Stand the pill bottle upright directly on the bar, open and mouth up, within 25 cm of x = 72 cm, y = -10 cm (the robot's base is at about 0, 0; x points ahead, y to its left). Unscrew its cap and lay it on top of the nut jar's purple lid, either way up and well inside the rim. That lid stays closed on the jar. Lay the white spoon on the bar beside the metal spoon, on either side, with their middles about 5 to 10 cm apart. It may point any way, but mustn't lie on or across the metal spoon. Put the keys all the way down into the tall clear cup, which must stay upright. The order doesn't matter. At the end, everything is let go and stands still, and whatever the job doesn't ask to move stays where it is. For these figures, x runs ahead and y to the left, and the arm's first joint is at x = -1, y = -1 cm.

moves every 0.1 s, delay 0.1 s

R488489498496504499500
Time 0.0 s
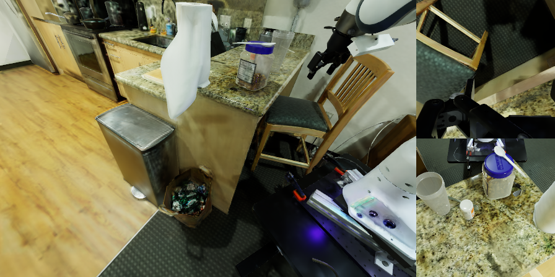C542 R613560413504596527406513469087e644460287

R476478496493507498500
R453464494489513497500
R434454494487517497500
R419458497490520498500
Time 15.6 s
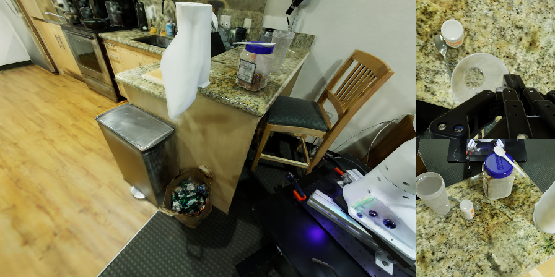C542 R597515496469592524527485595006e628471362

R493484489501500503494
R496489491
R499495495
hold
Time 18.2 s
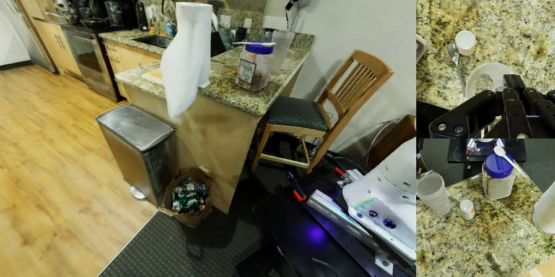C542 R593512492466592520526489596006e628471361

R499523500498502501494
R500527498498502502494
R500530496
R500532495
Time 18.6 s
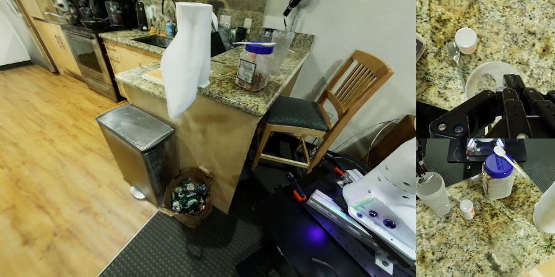C542 R593518493466592517527492596006e627472362

R499534495
R498533494
R497531493
R496529492
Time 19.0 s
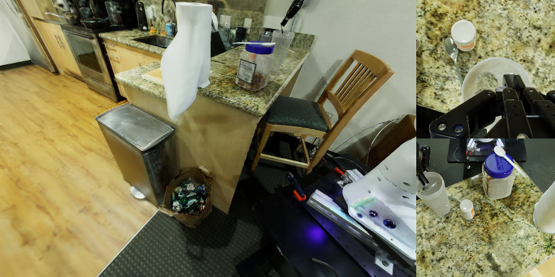C542 R593528493466592517528493596006e627472362

R497526492
R497524493
R497522493
R497520494
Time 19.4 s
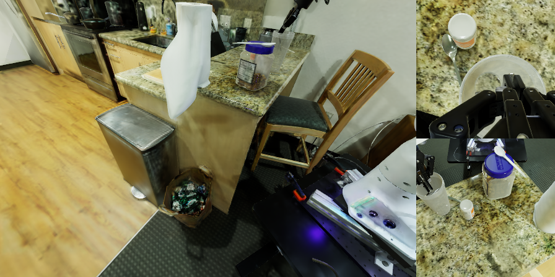C542 R593536493466592517528493596006e627472362

R497519495
R497518496
R497517496
R497513497
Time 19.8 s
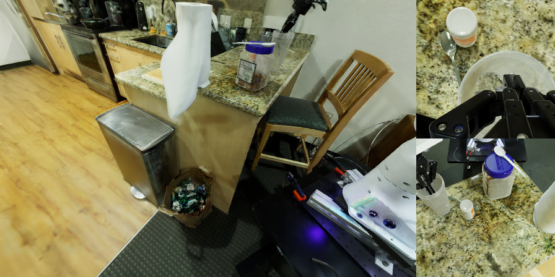C542 R593542493465592517528493596006e627472362

R497508497
R497504497502501501514
R497502497502501501512
R496502496501501501511
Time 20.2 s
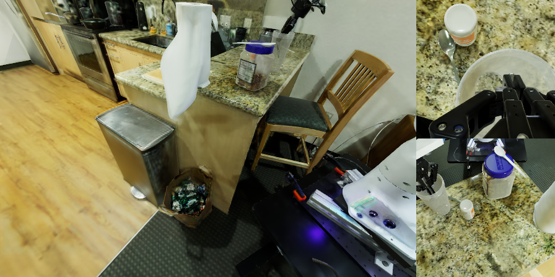C542 R593544493465592517528492596011e627472363

R497501494
R499500494
R501500495
R501500496
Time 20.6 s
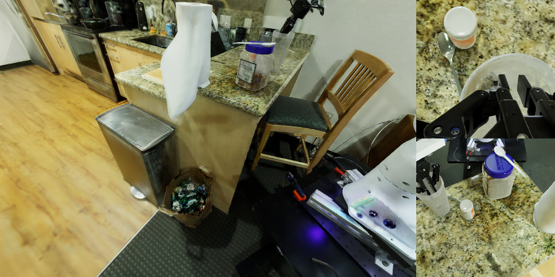C542 R592544493465592518528492596018e627472362

R500500497
hold
hold
hold
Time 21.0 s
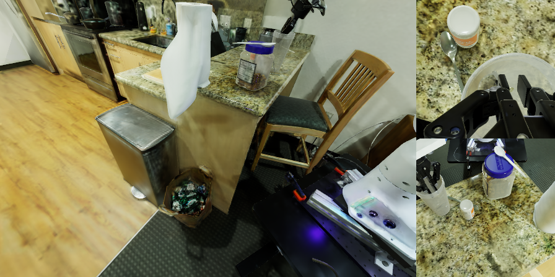C542 R592544492465592518529492596018e627471361

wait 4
R500485501
R500469501
R500451501
R501439500
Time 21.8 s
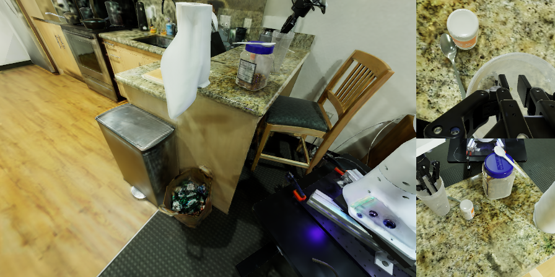C542 R592541492464591519529492595018e628471361

R493436499499495496500
R484438499498491494500
R469476494495484482540
R459513493492479471540
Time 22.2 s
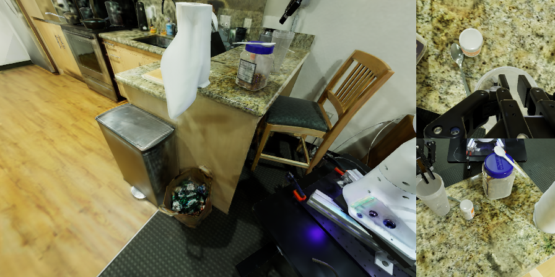C542 R589522490465592517523491597019e627471360

R453548494492475462540
R448567497493474457540
R450571499497474456538
R454567499500474457530
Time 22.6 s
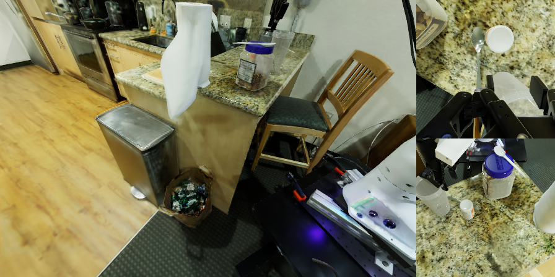C542 R575533483497600504496496600051e617479367

R465550500503478465521
R476535501503481472512
R492515504503488482500
R503501508502493489500
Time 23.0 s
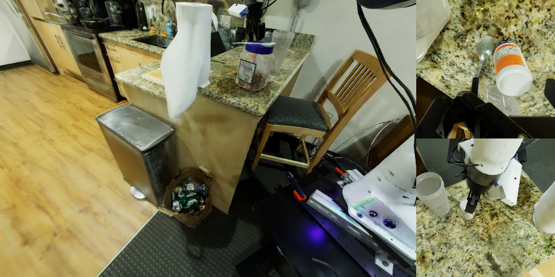C542 R562551480529595508473500596076e602489371

R508494509501496494500
R509492509501497496500
R506494507500497497500
R504495505500498497500
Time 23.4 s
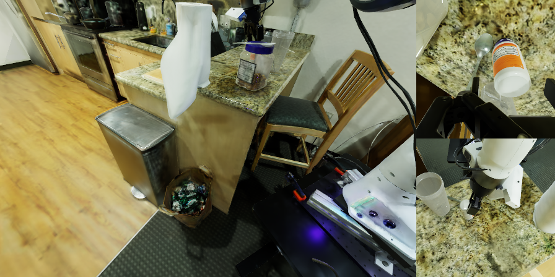C542 R562552481533594511471499596076e601490371

R502497504500498497500
R500499503
R499501502
R498501501
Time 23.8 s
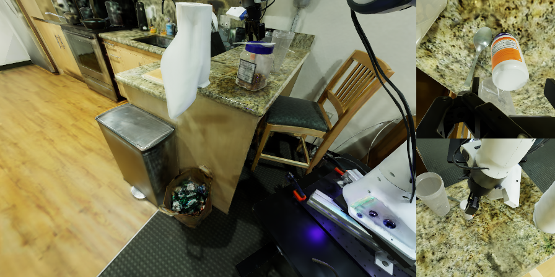C542 R563550482535593511469500595076e600491371

hold
hold
hold
hold
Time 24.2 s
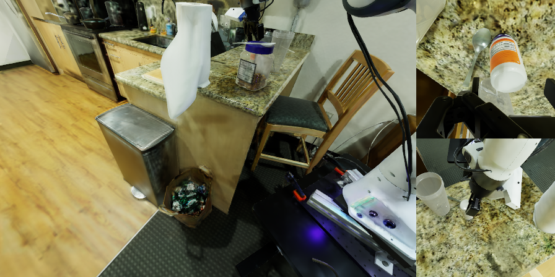C542 R563551482535593512469500595076e599492371

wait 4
R504509500
R507519501
R510528503499499501500
R512534506
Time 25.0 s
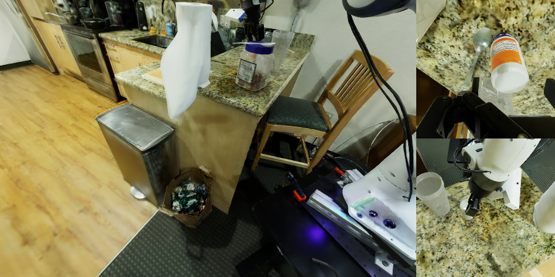C542 R564552482536593511469501595076e599492372

R512532506
R510528505
R506518502
R502510501
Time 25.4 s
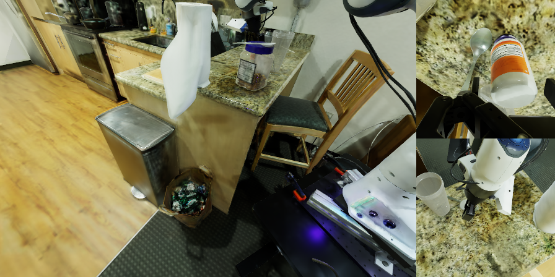C542 R567561484536593510469502595076e601492372

R499505500501499502460
R498502500501499503460
R499502500501499503460
R499502499501499502460
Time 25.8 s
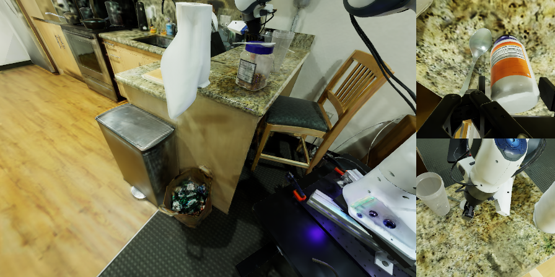C542 R568562484536593510468502595059e601492372

R500501498501499502460
R500501496500499502460
R500501496500500501460
R500501497500500501460
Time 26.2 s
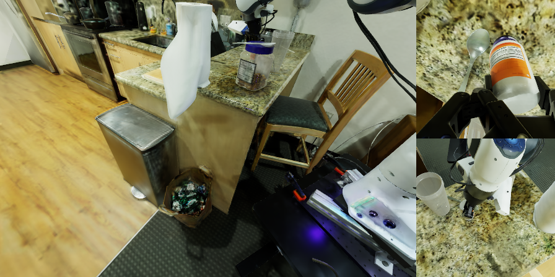C542 R567563485534593512467500594050e602491372

R499501498
hold
hold
hold
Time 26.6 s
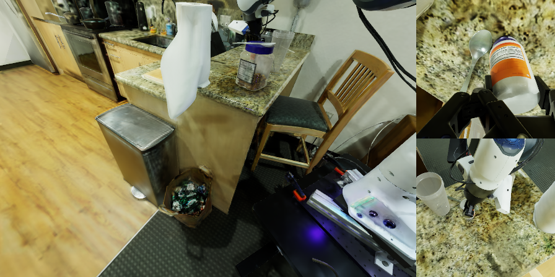C542 R567563484534593512467500594050e602489371

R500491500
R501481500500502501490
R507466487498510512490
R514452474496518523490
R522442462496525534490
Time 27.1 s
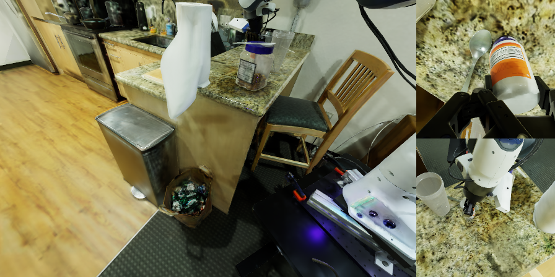C542 R567560483529595511470499595050e605487370

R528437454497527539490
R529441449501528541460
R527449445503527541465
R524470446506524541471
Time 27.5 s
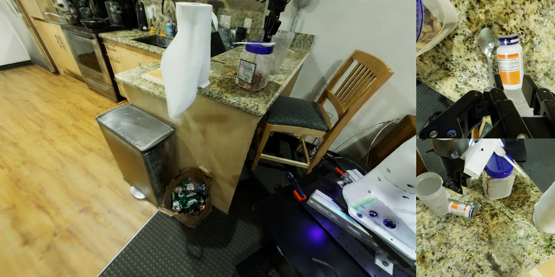C542 R574542475493600506497494600026e619471359

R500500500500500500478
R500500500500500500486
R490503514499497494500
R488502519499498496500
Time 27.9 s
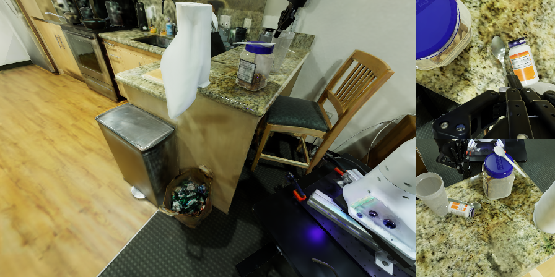C542 R578536466475596510509491599001e627461344

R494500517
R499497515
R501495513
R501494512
